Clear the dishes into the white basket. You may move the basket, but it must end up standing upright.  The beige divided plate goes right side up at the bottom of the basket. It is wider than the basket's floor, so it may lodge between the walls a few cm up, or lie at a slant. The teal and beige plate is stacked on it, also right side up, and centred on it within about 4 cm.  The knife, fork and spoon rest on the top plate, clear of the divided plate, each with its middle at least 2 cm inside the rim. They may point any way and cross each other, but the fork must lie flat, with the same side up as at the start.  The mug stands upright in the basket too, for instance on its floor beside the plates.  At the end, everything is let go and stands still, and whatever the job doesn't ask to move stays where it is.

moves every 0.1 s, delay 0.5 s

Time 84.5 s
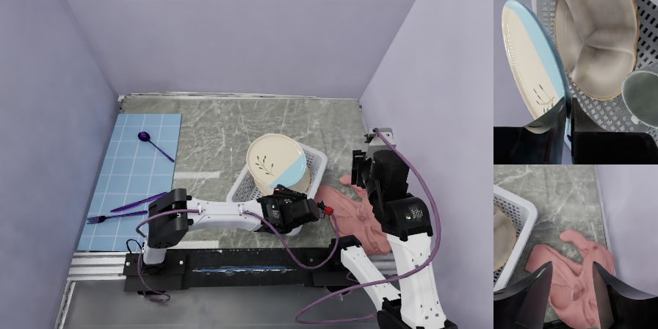C559 R589664349521547586596475490046 L534703348530556577496582443006

L499498500
L498498500
L498498500
L498512503499499500495
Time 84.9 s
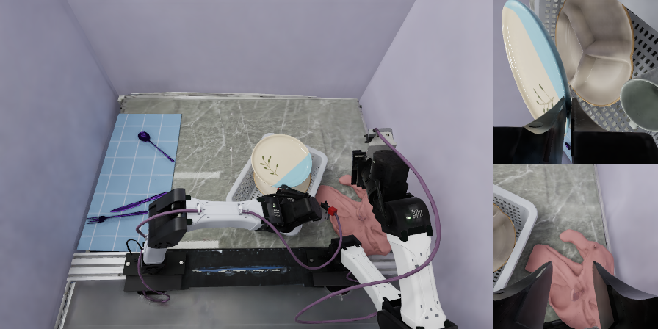C559 R589664349521547586596475490046 L537701347535557575496580441006

L497525506497499500495
L497536508496499500495
L496544510496499501495
L494547510495499502495
L494544511493499503495
L494536511491498504495
L495530510491498504495
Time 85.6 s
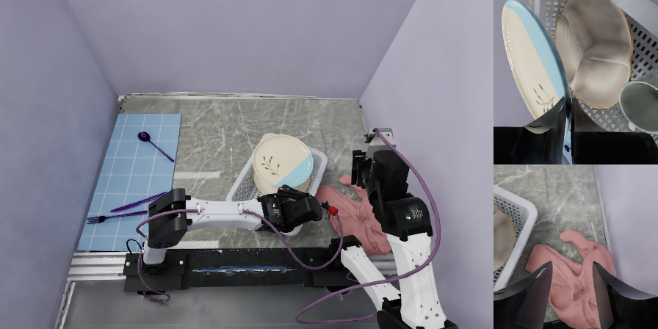C559 R589664349521547586596475490046 L538702347537556574497580440006

L496526508491498503495
L496521506492498503495
L497517506491498504495
L497516506489498505495
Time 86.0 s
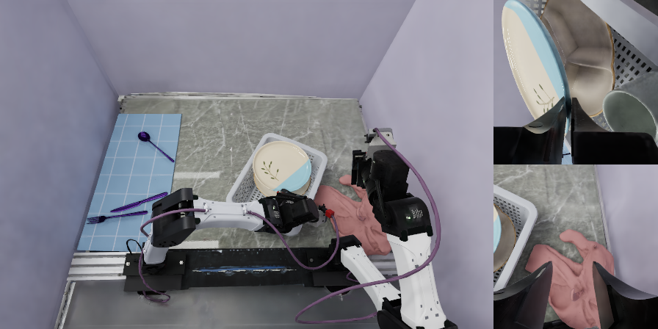C559 R589664349521547586596475490046 L538711348537560571495577437006

L496518507486498507495
L493520506486498508495
L490519504489497507495
L488518501492497506495
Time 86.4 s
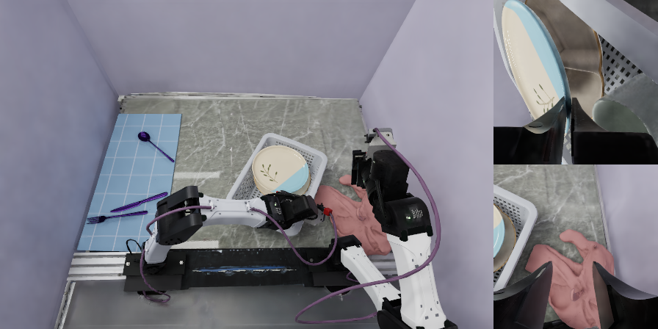C559 R589664349521547586596475490046 L538716349535566566493573432006

L488515500495497505495
L488516501495497504495
L488516501495497504495
L489516501495497504495
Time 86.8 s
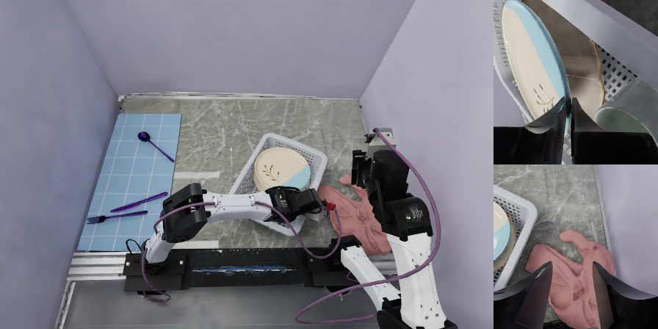C559 R589664349521547586596475490046 L540717350533572560491566426006

L489516501495497504495
L490514502496497504495
L490513502497498503495
L491512502497498503495
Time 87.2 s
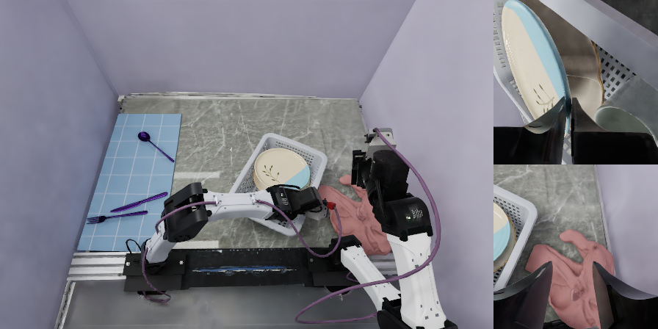C559 R589664349521547586596475490046 L540717350533574559490565425006

L491511502497498503495
L492510502498498503495
L493509501499499503495
L495506499
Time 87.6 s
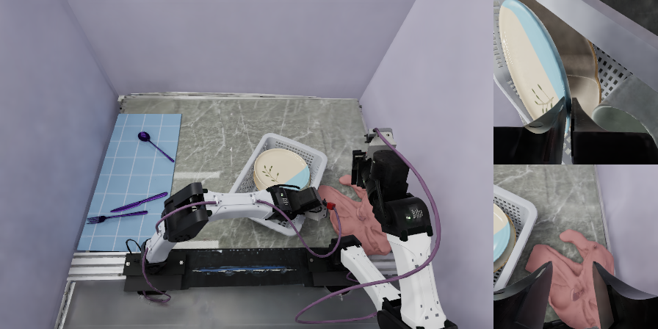C559 R589664349521547586596475490046 L540718349532575558490564424005

L497503498
L498502498
L498501498
L499500498
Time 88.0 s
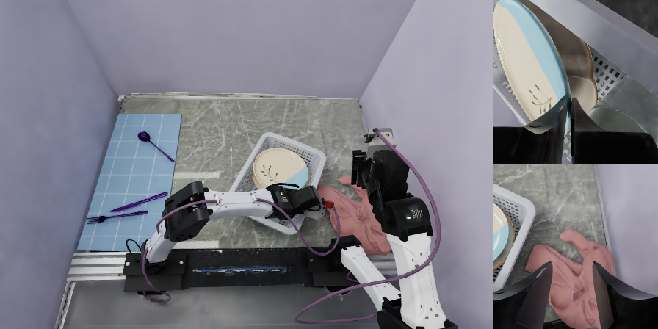C559 R589664349521547586596475490046 L539720350530576557490562422006

hold
L499498499
L500498499
L500498499
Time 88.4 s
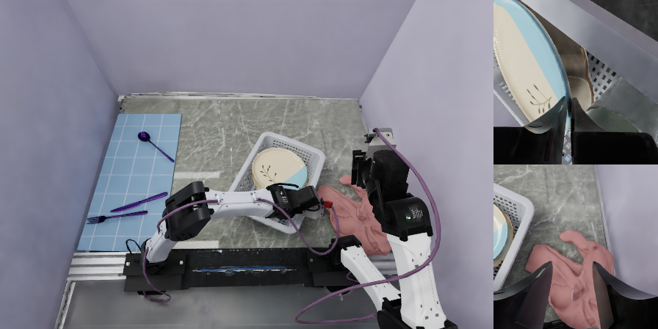C559 R589664349521547586596475490046 L538721350529577557490561422005

L500498499
L500498499
L500498499500500500514
L500498499500500500511
L500498499500500500509
L505496500
L506496499
L506496499
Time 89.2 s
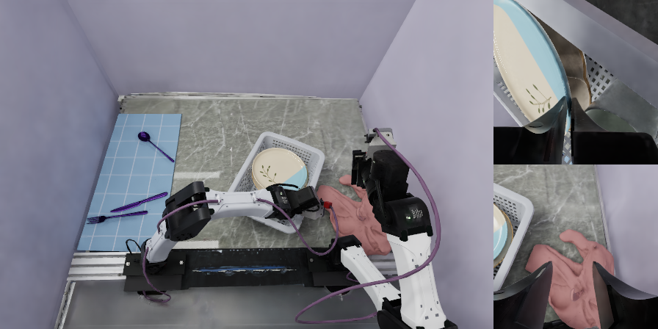C559 R589664349521547586596475490046 L537722350529577557490561422006

L506496500
L506496500
L505485494497501498500
L504474488494501499500
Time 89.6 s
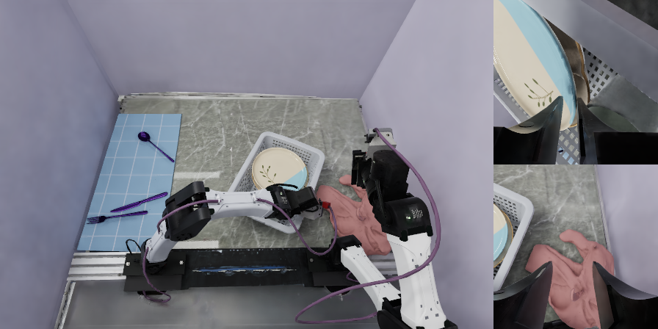C559 R589664349521547586596475490046 L536722350526578557489561421016

L499455485493501499500
L495441484494501498500
L492454485495501498500
L491471486496501499500
L494488488496502500500
L499498489496502501500
L501499490496502500500
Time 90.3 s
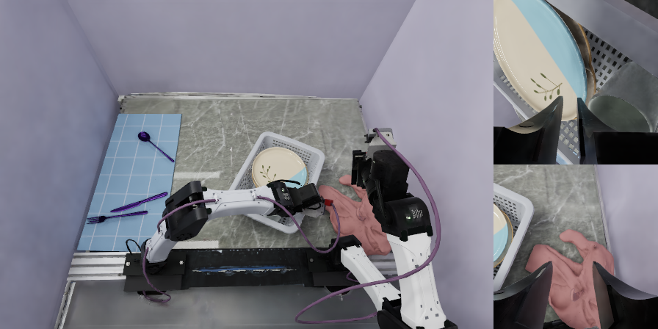C559 R589664349521547586596475490046 L536716350526579555490559420016

L503499490497502499500
L504498492497502499500
L505497493
L504496496
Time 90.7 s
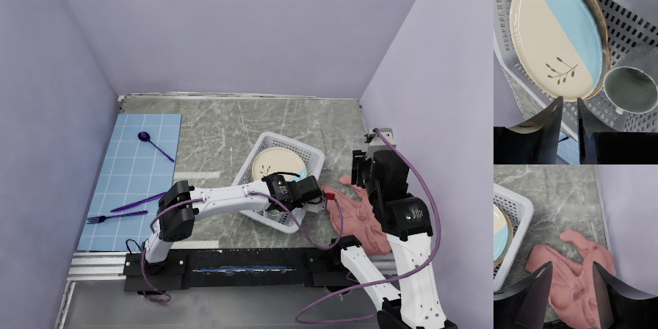C559 R589664349521547586596475490046 L534706349526579555491559419016

L502498498
hold
hold
hold
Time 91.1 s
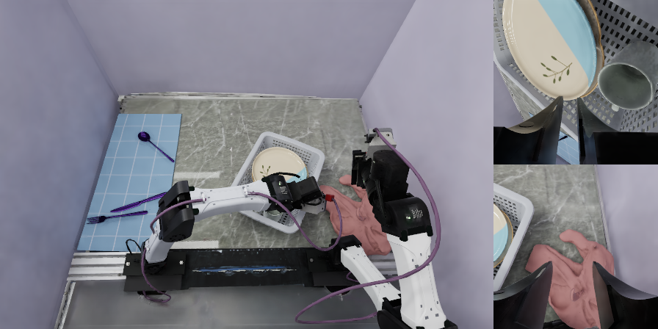C559 R589664349521547586596475490046 L533707347526581552490556418016

L488498501499492499510
L476495500497484498510
L465492500496477498507
L457488501496473497500
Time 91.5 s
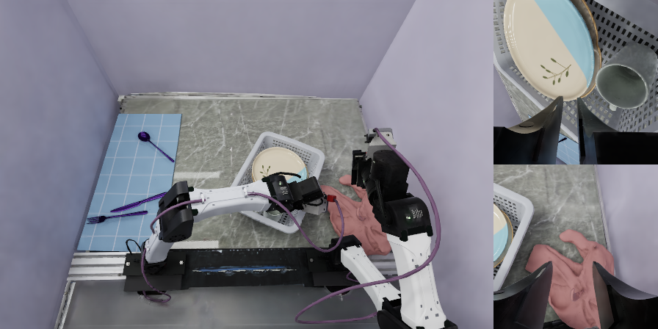C559 R589664349521547586596475490046 L534706346527581551490556417016

L453486504497470497500
L452486506498469497500
L450490507499468497500
L449492508499467498500
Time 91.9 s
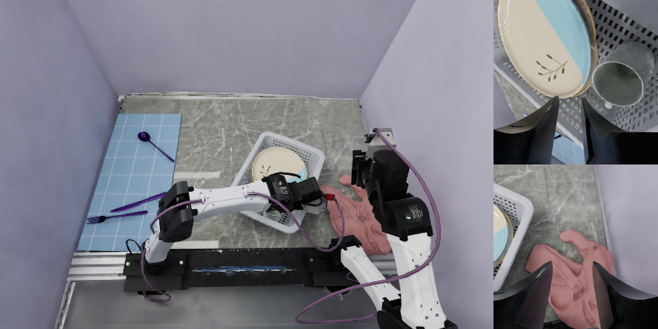C559 R589664349521547586596475490046 L532706345525583551495553415025

L448494507499467498500
L447497505499468499500
L446500505499468499500
L446501504499468499500
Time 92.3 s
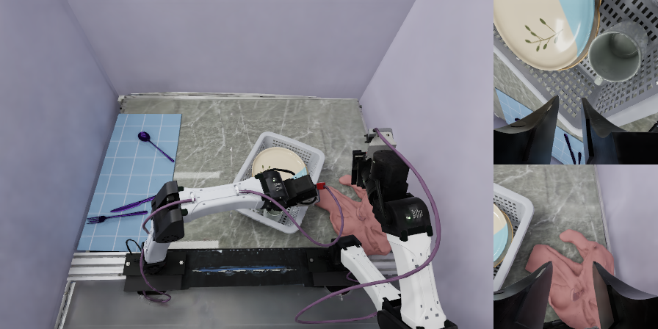C559 R589664349521547586596475490046 L523703342516585551518548414025

L447502504500468499500
L448502504500468499500
L449503503501469499500
L449503503501469499500
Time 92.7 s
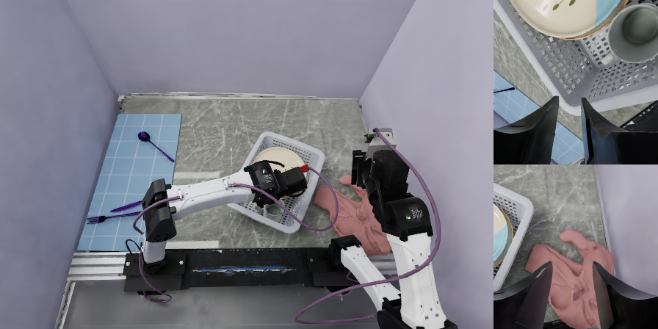C559 R589664349521547586596475490046 L514699343508585551541544420025

L449504503502469499500
L449504503502469499500
L450505503502469499500
L450506502502470500500
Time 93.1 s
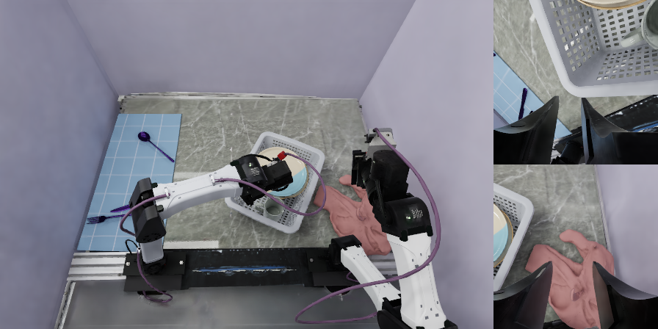C559 R589664349521547586596475490046 L502698342498587549565539434025

L451508501503470500500
L451509500503470500500
L451510500503470501500
L451509501503470501500
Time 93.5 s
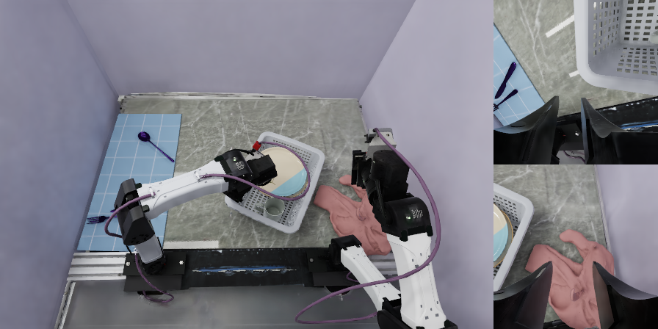C559 R589664349521547586596475490046 L489698342489588547584533458025

L451510501503470501500
L451511500503471502500
L451512499504471502500
L452513498504471502500
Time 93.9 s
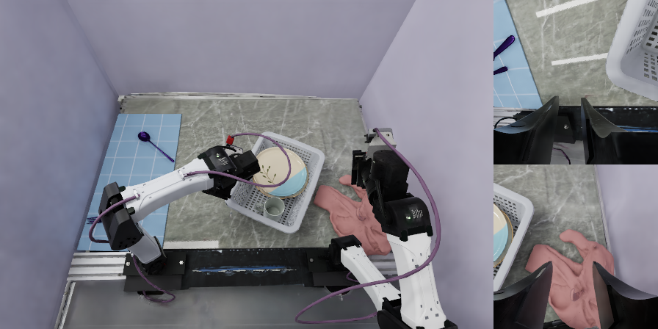C559 R589664349521547586596475490046 L478699342481588543595528484025

L452514498504471503500
L452515499504471503500
L452515498504471504500
L452516498504472505500
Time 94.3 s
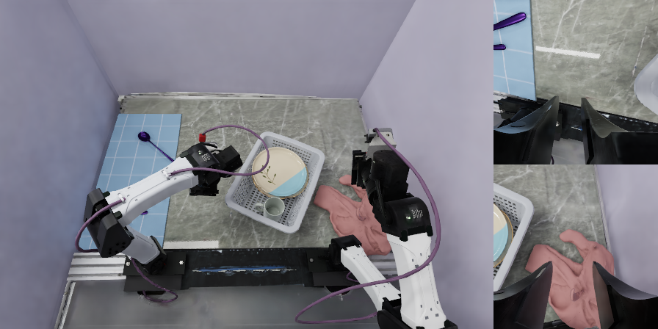C559 R589664349521547586596475490046 L466700343474588540597523512025

L452516498504472505500
L453517498504472505500
L453518499505472505500
L454519499505473506500
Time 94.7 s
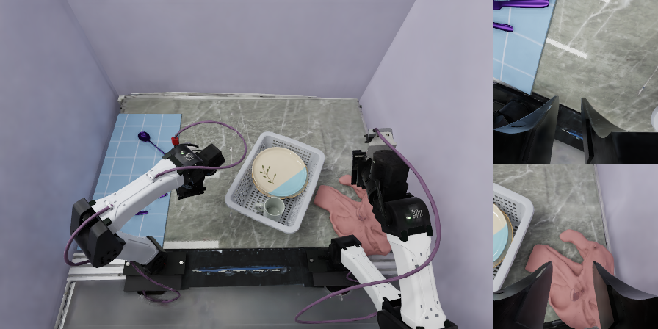C559 R589664349521547586596475490046 L455702342468588534590518540025

L455519499505473506500
L455520499504473507500
L455520498504473507500
L454521497504473507500
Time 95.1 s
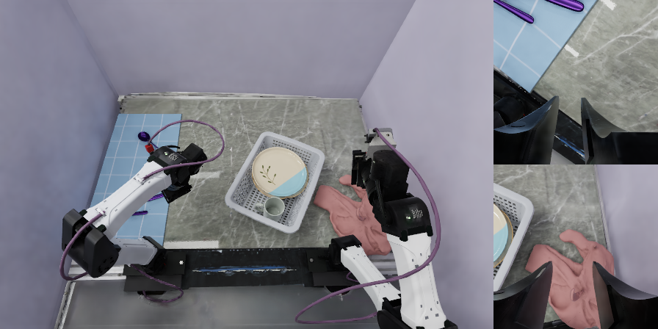C559 R589664349521547586596475490046 L445705341461588528578515561025

L454522496504473507500
L455522496504473508500
L455523496503473508500
L456524496502474509500
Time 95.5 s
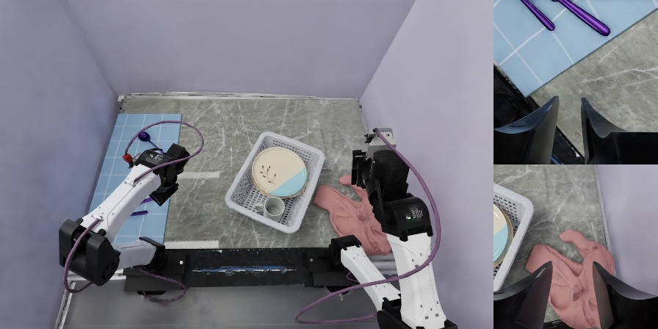C559 R589664349521547586596475490046 L432710341454587519555510583025

L457524495501475509500
L462524494500478509500
L467522493499481508500
L475516493497488507500
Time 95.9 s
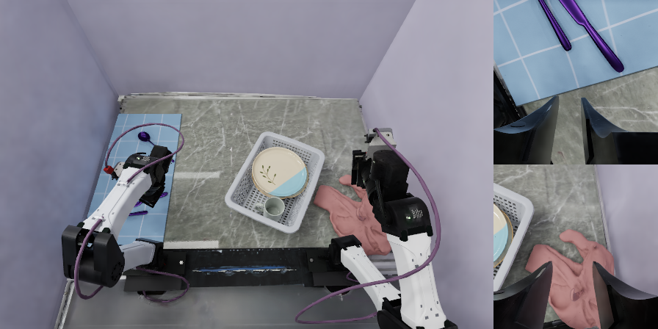C559 R589664349521547586596475490046 L421715341449585510529506596025

L477515492496490507500
L479514491495491507500
L479515488495490506500
L480515487494491506500
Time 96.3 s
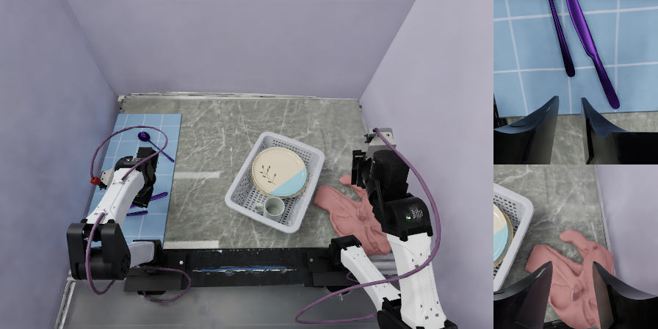C559 R589664349521547586596475490046 L411720341445584502504501600025

L481514487494492506500
L481514487493492506500
L481514486493492506500
L483513485493493506500
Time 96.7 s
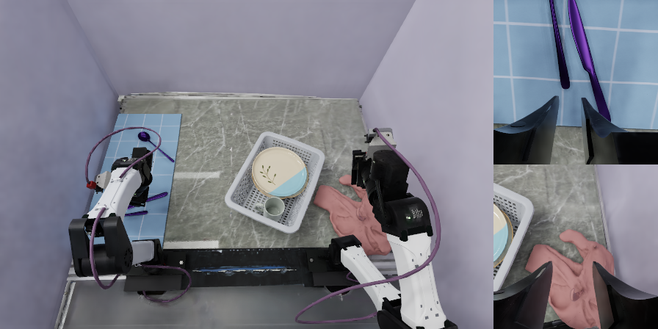C559 R589664349521547586596475490046 L407722342444583499494497600025

L486512485493495505500
L489510485492497505500
L490510485492498505500
L490510485492498505500
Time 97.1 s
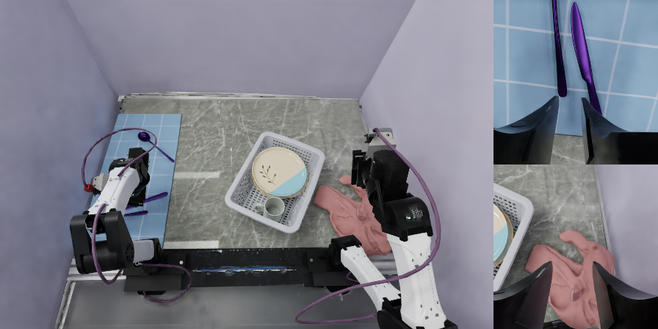C559 R589664349521547586596475490046 L404724342444583496487496599025

L490509485492498504500
L492508487492499504500
L494503492495499503500
L497501496497500502500
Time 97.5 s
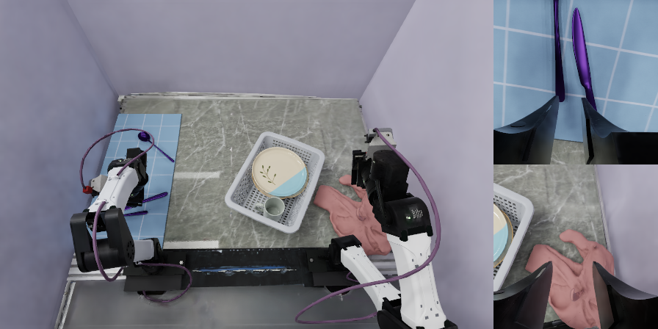C559 R589664349521547586596475490046 L402725342443582495483494598025

L499500498
hold
hold
hold
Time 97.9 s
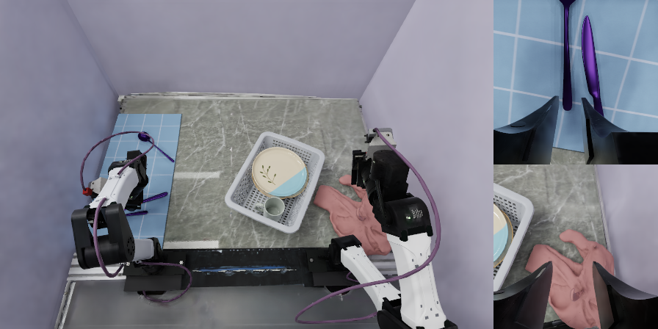C559 R589664349521547586596475490046 L400727340441580489481499598025

L500503499
L499506498
L498508498
L497507499
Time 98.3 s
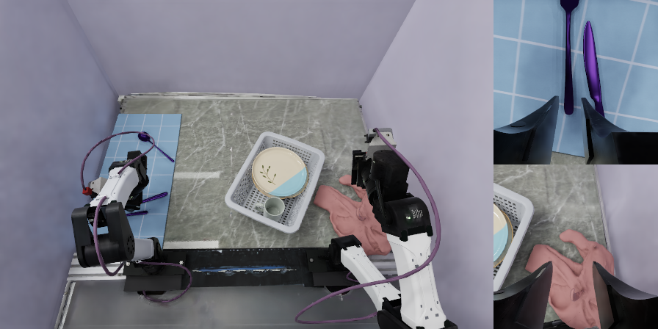C559 R589664349521547586596475490046 L400727339440579488481500598025

L497507501
L497507501
L497508501
L497507501
L497507502
L497507502
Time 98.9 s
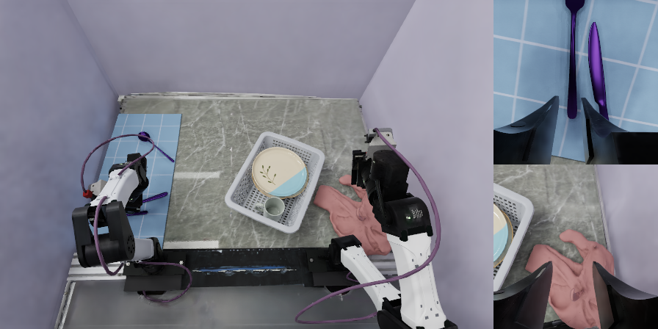C559 R589664349521547586596475490046 L399729338440579487480501598025

L497508502501501499500
L497507501
L498508502
L499508503
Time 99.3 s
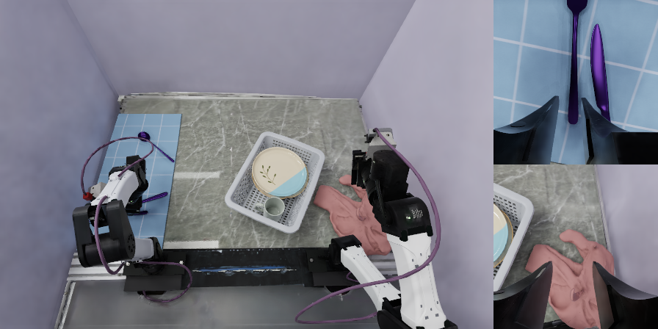C559 R589664349521547586596475490046 L398732337440579487479501598025

L500509503
L500508503
L500508503
L500508504
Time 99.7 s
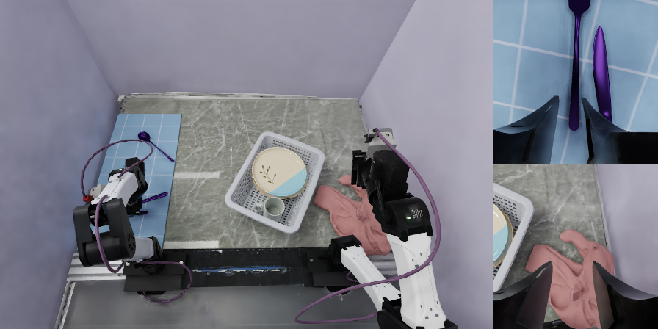C559 R589664349521547586596475490046 L397734336440579486479501598025

L500509503
L500508503
L500508503
L501508504
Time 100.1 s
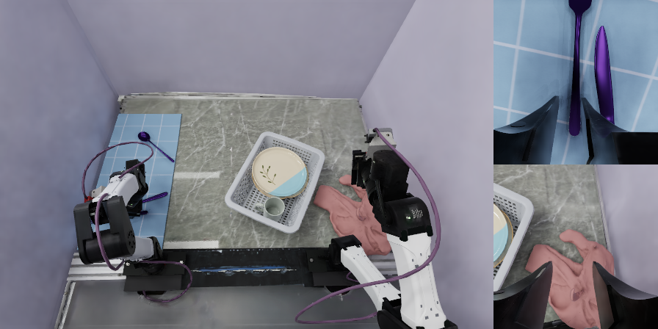C559 R589664349521547586596475490046 L397736336440579486479501598025

L501510503
L501508503
L500500500500500500500
hold
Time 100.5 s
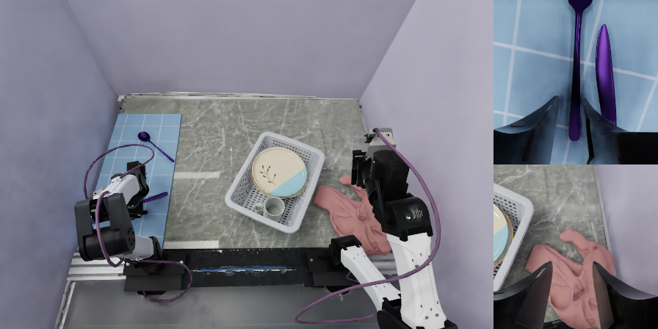C559 R589664349521547586596475490046 L397739336440579486479501598025

L500499500
L501498500
L501497501
L501497502
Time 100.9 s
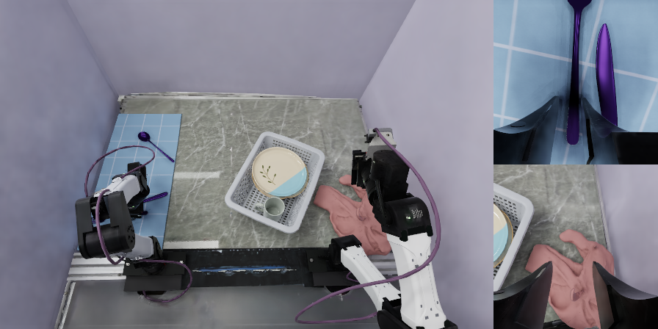C559 R589664349521547586596475490046 L397740336440579486479501598025

L501496501
L501496501
L501496501501500500474
L501496501501500500474
L501496501500500499484
L501496502501500499489
L501496503501500500489
L501496504502500500489
L500497505
L500497506
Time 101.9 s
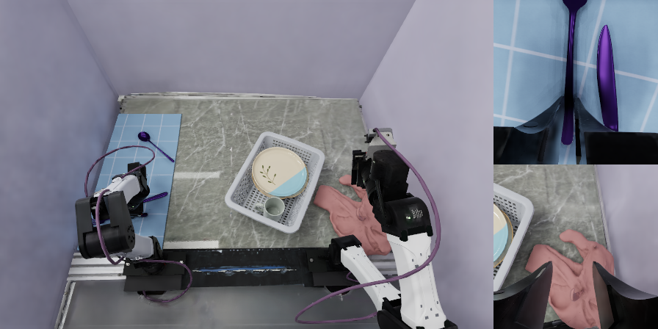C559 R589664349521547586596475490046 L397740335440578486479502598011

L500498506
L500499504
L501500503
hold
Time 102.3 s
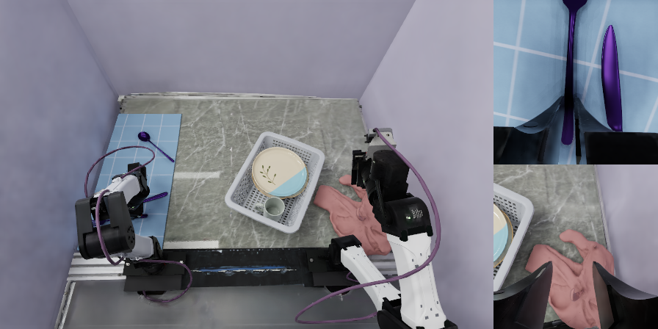C559 R589664349521547586596475490046 L397740334440578484478503598011

hold
hold
hold
L501481501
